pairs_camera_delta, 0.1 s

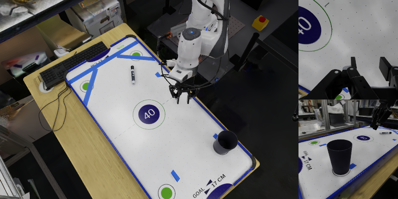R 158 7 1077, 1 73 69, 100 -3 1, 43. Camera 1188, -2 -45 -89

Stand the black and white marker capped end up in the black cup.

position x=-20 y=-43 z=+15 rotation rx=-4.3 ry=-1.0 rz=-1.5 grip=-1
